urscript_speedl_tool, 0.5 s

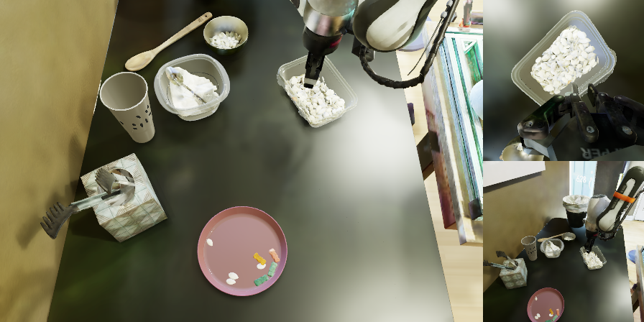R 153 698 556, -2 100 -2, -26 -2 -97, 23. Camera 817, 0 89 45, 100 0 0

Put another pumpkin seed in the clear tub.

speedl(in_tool([-0.039, 0.116, 0.007, 0.01, 0.00, -0.02]), a=5)
rq_move(191)
